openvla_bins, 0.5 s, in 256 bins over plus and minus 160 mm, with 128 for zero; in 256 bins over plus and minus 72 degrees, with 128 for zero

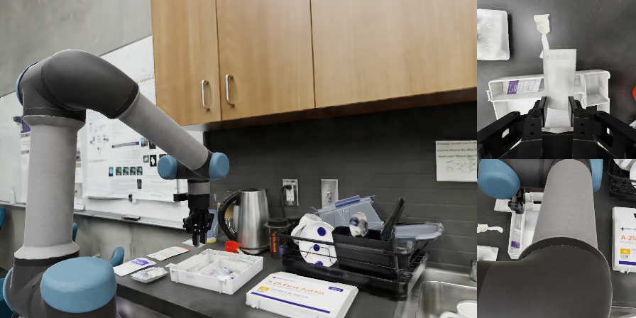R -132 274 999, 2 100 -3, 58 1 82, 26. Camera 379, -5 -100 -1

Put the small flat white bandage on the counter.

109 178 163 129 130 128 44
